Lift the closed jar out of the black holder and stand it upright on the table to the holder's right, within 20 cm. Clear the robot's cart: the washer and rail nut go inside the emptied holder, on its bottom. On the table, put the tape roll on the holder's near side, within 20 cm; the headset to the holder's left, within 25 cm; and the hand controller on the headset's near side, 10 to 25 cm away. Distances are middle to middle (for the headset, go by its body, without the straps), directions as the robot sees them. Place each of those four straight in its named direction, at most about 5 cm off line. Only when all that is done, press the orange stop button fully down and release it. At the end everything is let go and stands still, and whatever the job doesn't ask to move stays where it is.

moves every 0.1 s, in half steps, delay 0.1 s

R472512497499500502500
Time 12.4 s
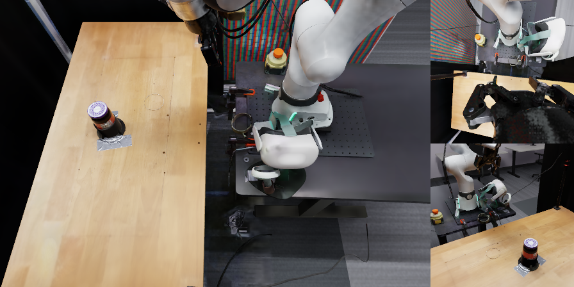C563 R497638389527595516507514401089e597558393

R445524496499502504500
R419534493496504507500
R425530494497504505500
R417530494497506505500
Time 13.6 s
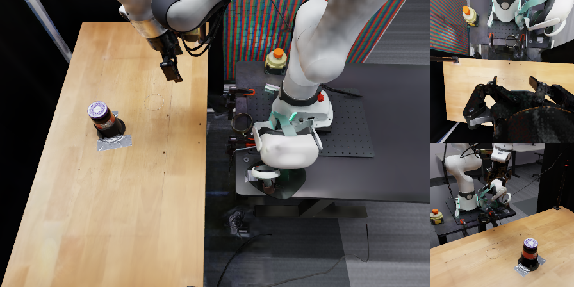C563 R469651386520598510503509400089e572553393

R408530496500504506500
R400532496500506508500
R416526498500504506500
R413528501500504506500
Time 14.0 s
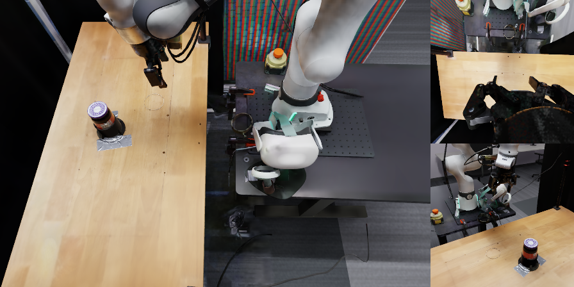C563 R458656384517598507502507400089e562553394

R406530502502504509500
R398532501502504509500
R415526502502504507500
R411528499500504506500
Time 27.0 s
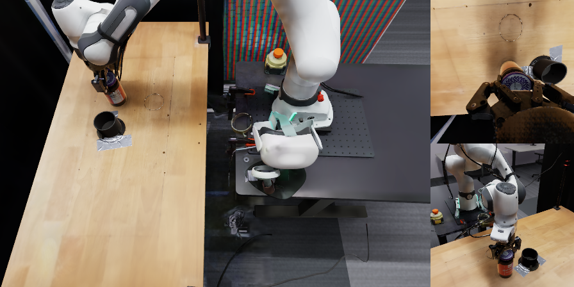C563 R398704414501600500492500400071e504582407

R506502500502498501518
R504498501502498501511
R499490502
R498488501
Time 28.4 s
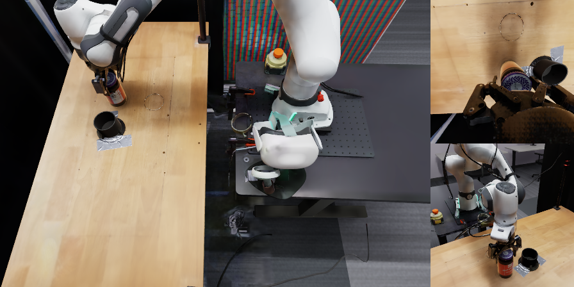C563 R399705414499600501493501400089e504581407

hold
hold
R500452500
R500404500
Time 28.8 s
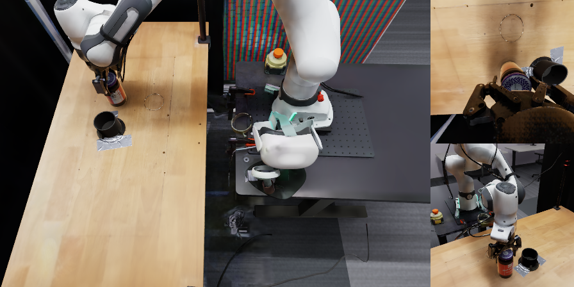C563 R399704414500600501493501400089e506580407

R513364491502504494500
R528344481505506491500
R549380464509512484500
R564426453512516480500
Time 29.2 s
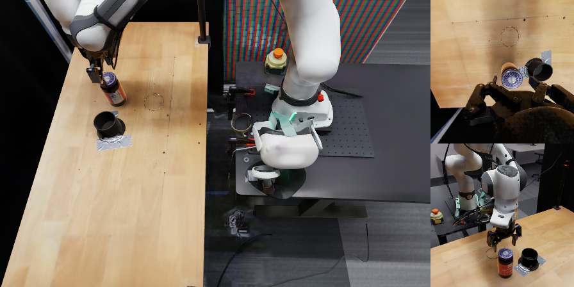C563 R402687414504600502492502400089e510575405

R574468448513518475500
R556496463511514482500
R557508466511514482500
R563508467512514480500
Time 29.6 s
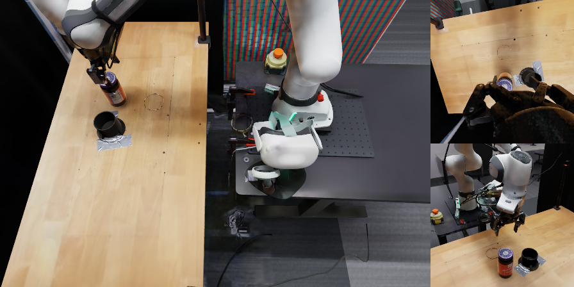C563 R413680406517598508486510402089e515570400

R575506460515516477500
R554502467511512482500
R557500464513514483500
R564500461513516481500
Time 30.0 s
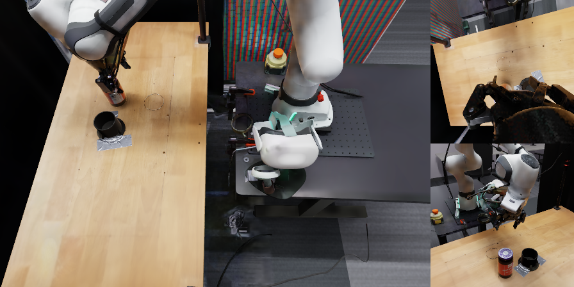C563 R422682401528595512482517403089e515570398

R574502456515516477500
R555502465510512484500
R556502463511512482500
R562502461513514481500
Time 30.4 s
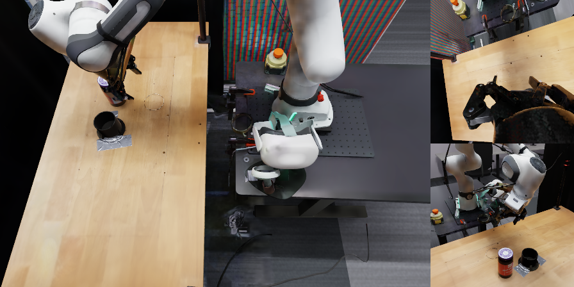C563 R432682395539591516479525406089e515570395

R573502453515516477500
R552504460510512484500
R553506456511512482500
R559508452510516480500
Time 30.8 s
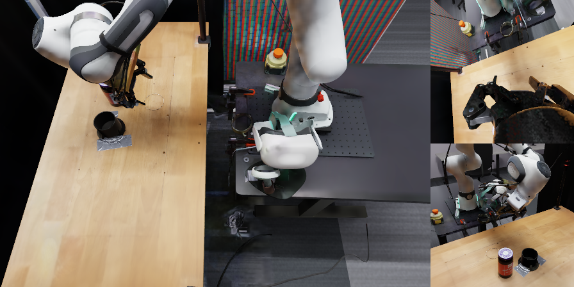C563 R443682390550584519477535409089e516570393

R571508445511518476500
R551512450507514481500
R553514444507516481500
R558516439508518479500
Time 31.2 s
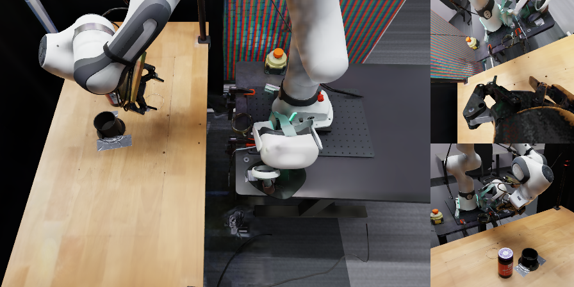C563 R454682385561576523476545414089e515570390

R568516431509520475500
R551516443505516481500
R553516442506518479500
R558516439506520477500
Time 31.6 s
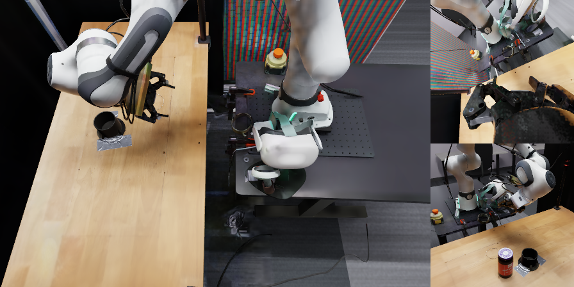C563 R463682380569568524476552418089e514571388

R570514432509522473500
R551516443505516481500
R554516440506516479500
R559514435506518477500
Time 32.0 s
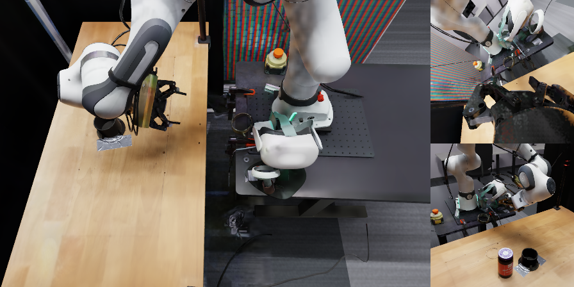C563 R473683374578559523477560423089e513573387

R571512430509522473500
R551512441508518479500
R554512440508518479500
R559512435508520477500
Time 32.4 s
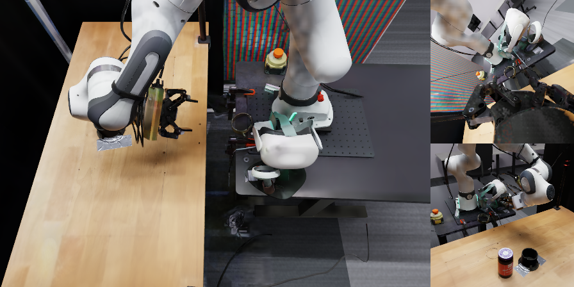C563 R483683368585548521480567428089e511575385

R571510428509522473500
R553512442506516479500
R556512440508516477500
R561510436509518475500
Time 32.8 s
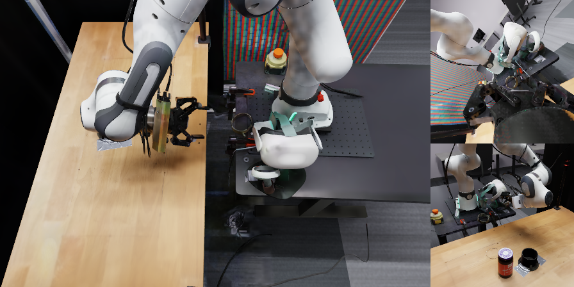C563 R493684362591538518483573434089e510577383

R571510428512522472500
R554510440508518479500
R556510440508518479500
R561508436509520475500
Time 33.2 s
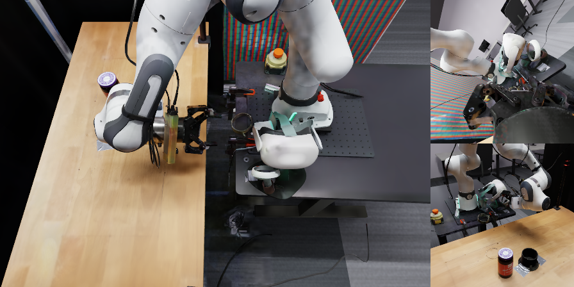C563 R503685356596526514487579439089e508579381

R566506431509522473500
R554506440508518479500
R546508446507516481500
R537506448507514483500
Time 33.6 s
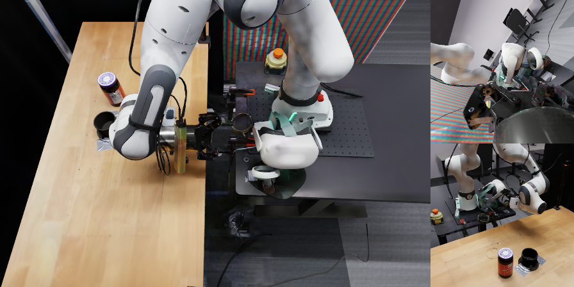C563 R513685350599514508493583445089e507581379

R533504449504514485500
R528504452504514485500
R524504457504514486500
R517504459503512488500
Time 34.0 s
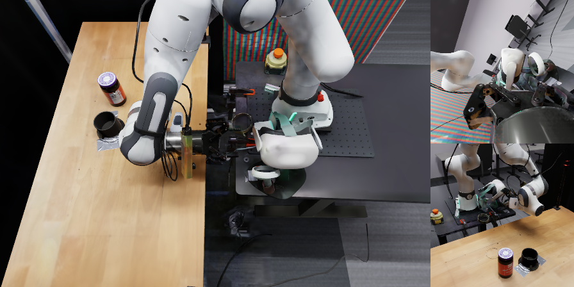C563 R518685347599508506496585448089e506582378

R514504462503512490500
R512504462500512492500
R512504462500512492500
R512504462500510492500
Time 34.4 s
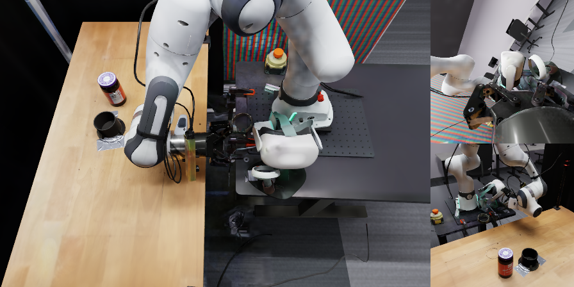C563 R522685345600504503498587450089e505583377

R506504464500510494500
R501506467499508496500
R498504470499508498500
R496504470499508498500
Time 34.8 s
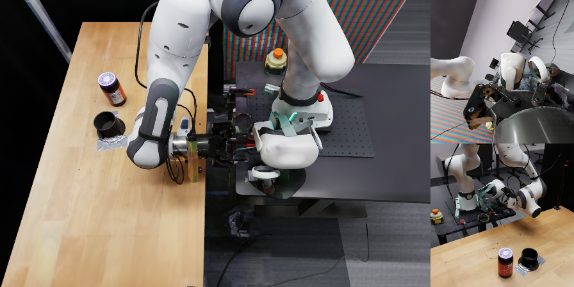C563 R523685344600502503499587450089e505583377

R496504470499508498500
R495504472499508498500
R494506476499506498500
R492508483
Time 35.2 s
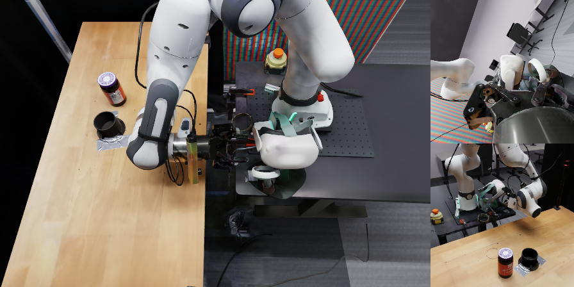C563 R524685342600501501499587450089e505584377

R491508489
R491506495
R492504498
R496502501
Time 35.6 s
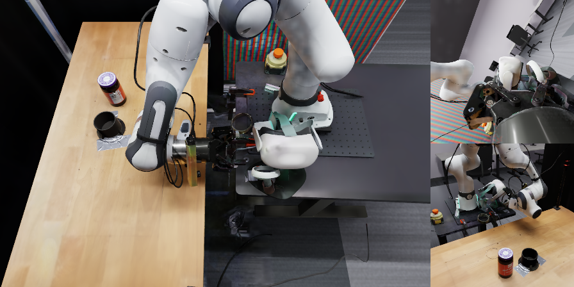C563 R523686341600500500499587450089e504585377

hold
hold
hold
hold
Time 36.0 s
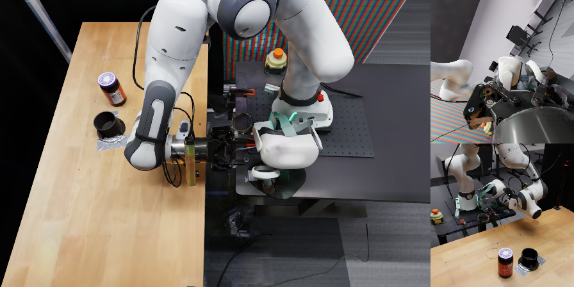C563 R522686341600501499499587450089e504585377

R531502500
R554504500502500501500
R560502502
R567498504
R565494505
R561490506
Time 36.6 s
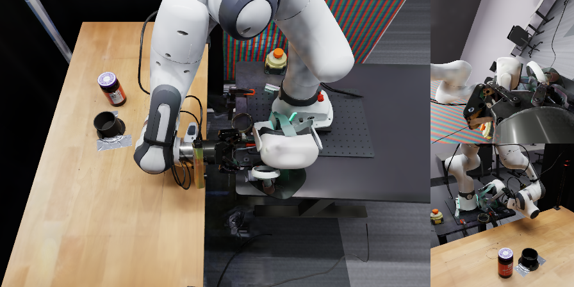C563 R529688340600499499501587451089e504585377

R554488506500500506500
R546488506500500506500
R537488508498500508500
R533488507498500506500
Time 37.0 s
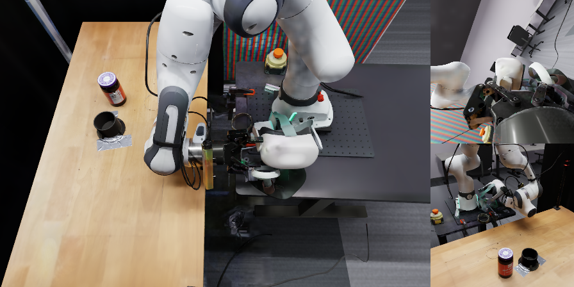C563 R535688340600498499501587452089e506583376

R531490506498500506500
R533490507498500506500
R534490505497500505500
R531490506497500505500
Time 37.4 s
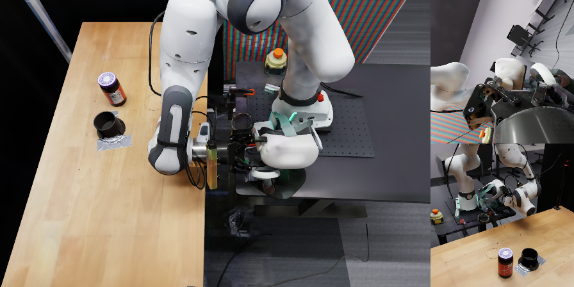C563 R538688340600499499501588452089e507582376

R525490507497500505500
R519492507497500505500
R517492507497500505500
R517494507497500505500
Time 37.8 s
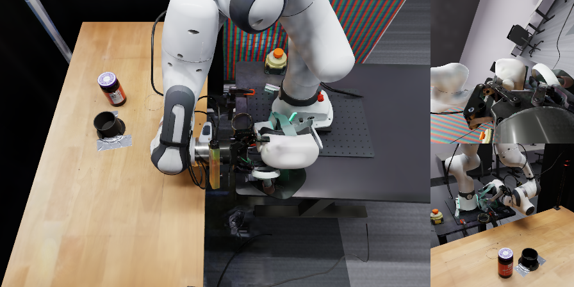C563 R539687340600499499501588452089e508581376

R517494507497500505500
R515494506497500505500
R511494505
R505496503
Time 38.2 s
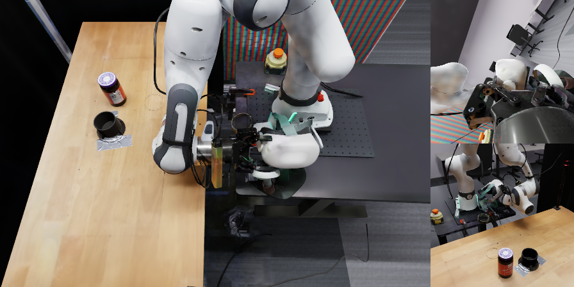C563 R541687340600500499499587451089e509579376

hold
R496500501
R494502500
R494502498
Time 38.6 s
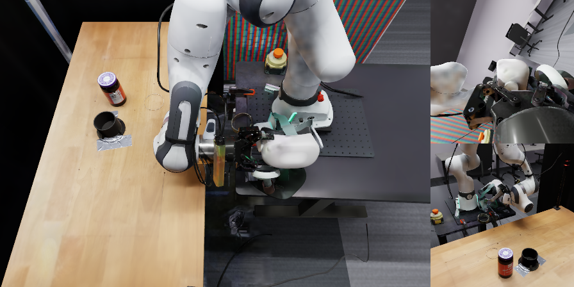C563 R542686341600502499498587451089e511577376

R496502499
R497502497
R497502497
R497502497
hold
R497502497
R497502497501500498460
R497502497501500498460
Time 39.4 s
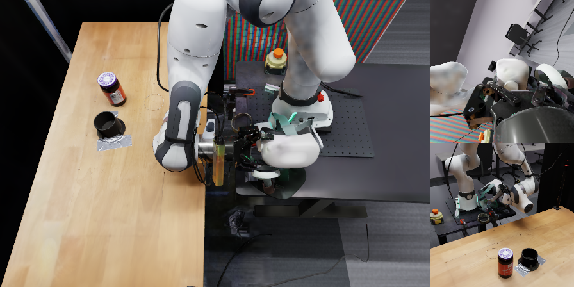C563 R541686341600502499498587451088e511577376

R499502498501500498460
R499504498500500500460
R499504498500500500460
R499504498500500500460
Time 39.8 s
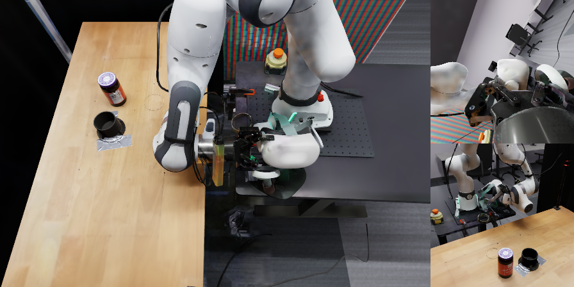C563 R541686341600502499498587451081e511577376

R499504498
R499504498
R499504498
R499504498
R499504498
R499504498
R499504498
R499504498
R499504498
R499504498
R499504498
R499504498
R499504498
R499504498
R499504498
R499504498
R499504498
R493456494
R489408493
R454382500507488506490
R424362513511476511490
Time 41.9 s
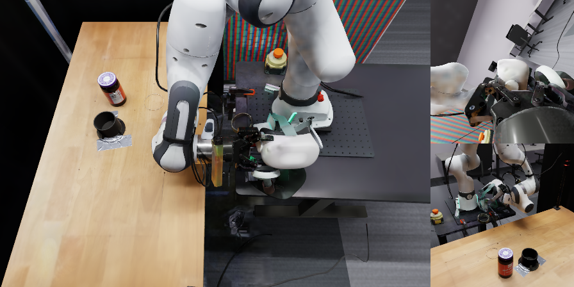C563 R540684340600501499498587450081e512577376

R408380527517468515490
R404408540520464518490
R411434544521464514490
R414450543522462512490
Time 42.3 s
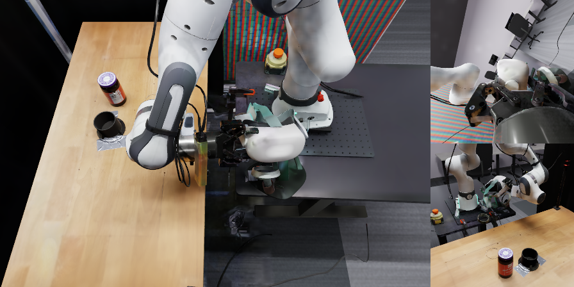C563 R526672340599510511496589454081e515573377

R414456543522460510490
R420462536521462508490
R414464533521458508490
R409466531520454510490
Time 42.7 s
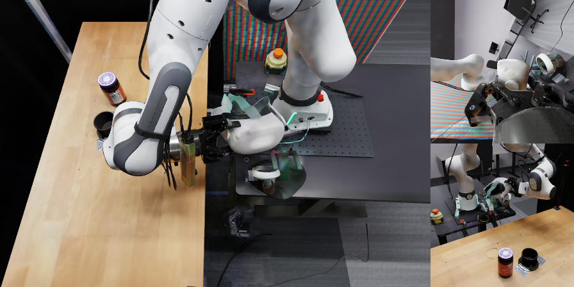C563 R513670345595517527495591460081e513576375

R426466528519462507490
R423466525516458509490
R416466527516454509490
R407466529516448510490
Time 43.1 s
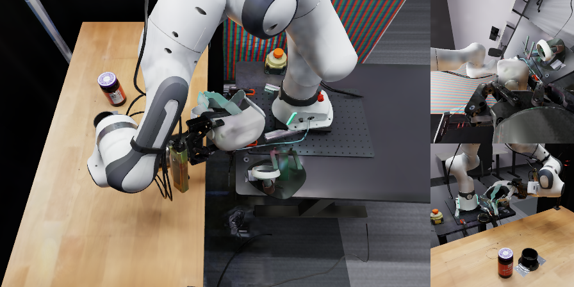C563 R500670348585522548495594465081e510581370

R404466526515444512490
R405466522513442512490
R407466521513442512490
R410464519514444510490
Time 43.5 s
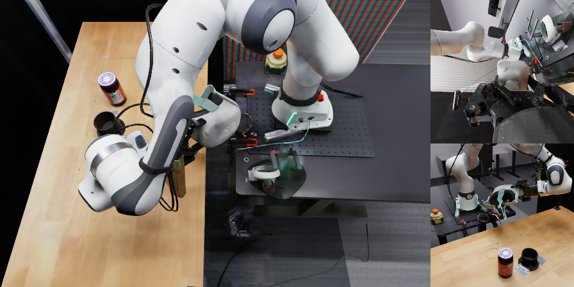C563 R488672350569527567496594467081e509585365

R412464520514444510490
R414464520512444509490
R412466518511444511490
R411470515509444513490
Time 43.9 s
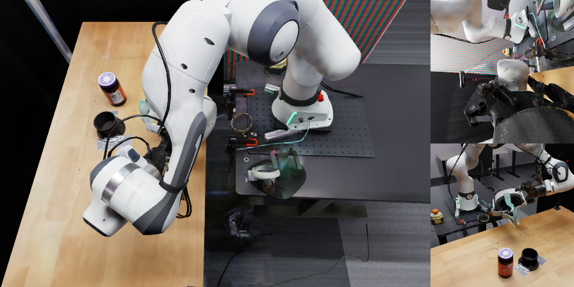C563 R475673351546528584499595469081e510588360

R410474513509442513490
R410476511509442511490
R410478513509440511490
R410478511509440511490
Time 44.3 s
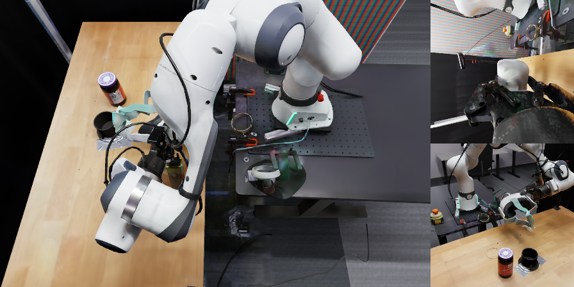C563 R461675350520530593501595469081e512588357

R409478508509440511490
R405478505510438509490
R404476503510438509490
R405476499511438507490
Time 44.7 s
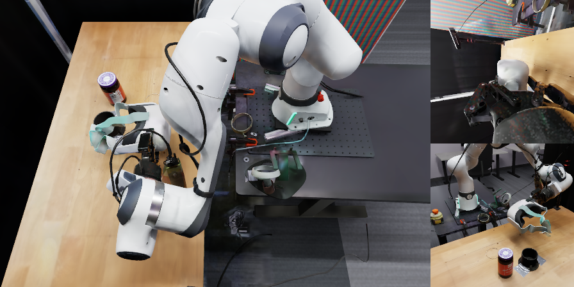C563 R446681347489530595506595471081e512588356

R406476495509440506490
R430464500509454506490
R430464500509454506490
R422466498509452506490
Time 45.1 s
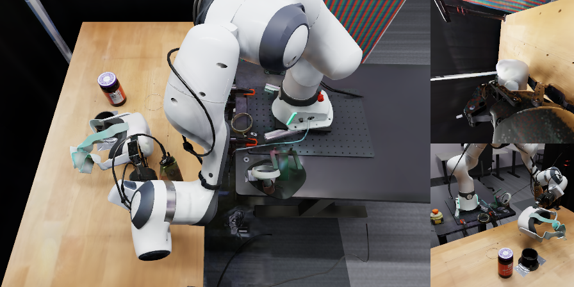C563 R436686344469530590510595472081e512588356

R430462500509458505490
R426464499509456505490
R419466495509452505490
R429462495509458506490
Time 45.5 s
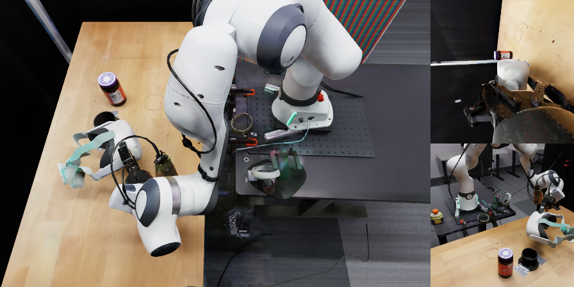C563 R426690341452530582515595474081e512588356

R427466495509456506490
R422470491509454506490
R430468491509458506490
R432480492509460506490
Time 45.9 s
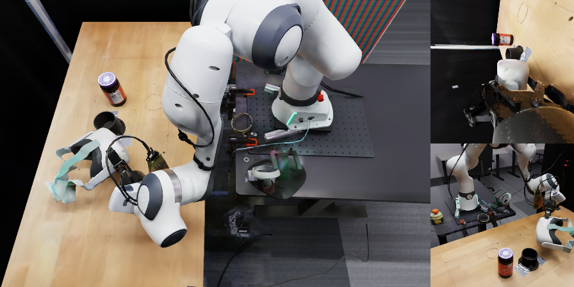C563 R416695338436530571519595477081e511589358

R430492489509460506490
R435496487507462506490
R450508493506472508490
R466510497506480508490
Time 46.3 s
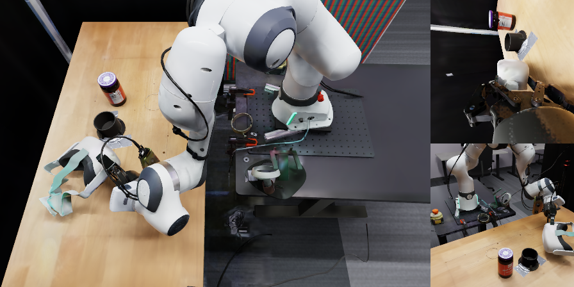C563 R408700336425530560524595482081e508590359

R474508497506486510490
R477498494504488509490
R475488493503492511490
R473480493503492511490
